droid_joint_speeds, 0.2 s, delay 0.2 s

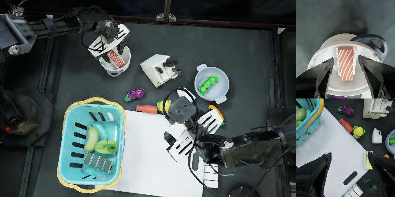R joints 19 -1 8 -35 69 74, -36 -45 240, 42 41 -81, 71 -71 0, 63. L joints 43 18 18 -2 54 -92, 251 180 33, -4 -1 -100, 71 -70 -2, 44. Camera -187 23 980, 29 2 -96, 7 -100 0

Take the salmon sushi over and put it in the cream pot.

[0.00, 0.00, 0.00, 0.00, 0.00, 0.00, 0.01, 0.00, -0.27, -0.28, 0.01, 0.55, -0.02, 0.33]
